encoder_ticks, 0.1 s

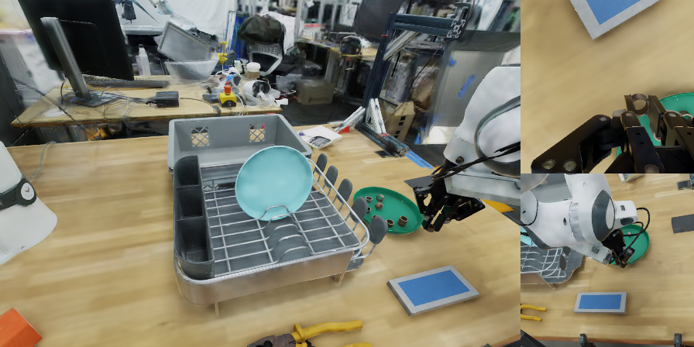R joints 5 16 1 -147 1 162 31, 432 46 69, -4 1 -100, 46 89 -1, 19. Camera 125 539 480, 79 -20 -58, -21 -98 5
2106,2234,2056,375,2055,3892,2402,19

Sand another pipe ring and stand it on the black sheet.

2134,2169,2048,253,2026,3972,2423,0
